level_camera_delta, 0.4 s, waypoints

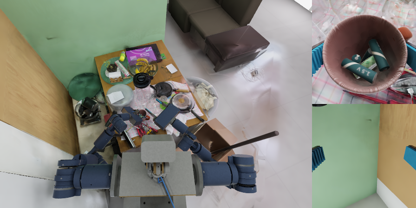R -8 910 507, -75 0 66, -66 -2 -75, 92. L -99 1198 582, 52 72 46, 66 0 -75, 80. Camera 1288, 1 87 49, 100 -2 0

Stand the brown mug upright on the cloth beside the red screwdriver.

R500499500499501500500 L500504500500500500459
